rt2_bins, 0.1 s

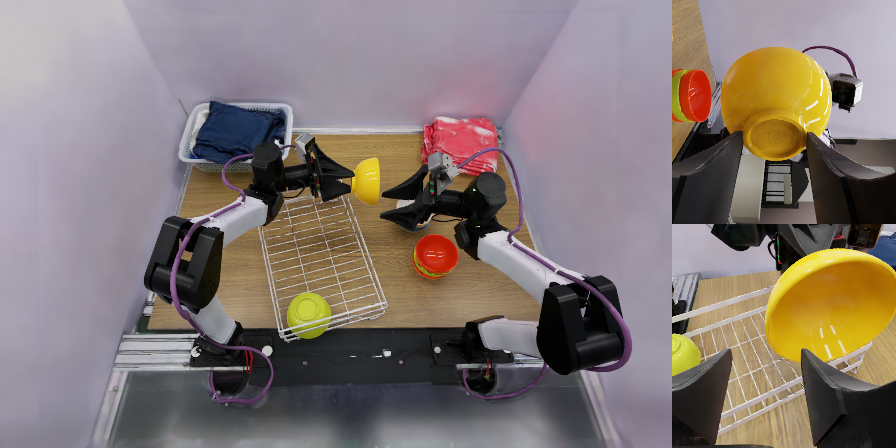R 278 -78 260, 15 99 7, 99 -15 -7, 56. L 344 9 262, 22 -97 -1, 4 0 100, 52. Camera -112 45 855, 49 -1 -87, -1 -100 0

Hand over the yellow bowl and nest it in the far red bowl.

0 128 130 128 128 128 128 87 128 128 128 128 128 128 136
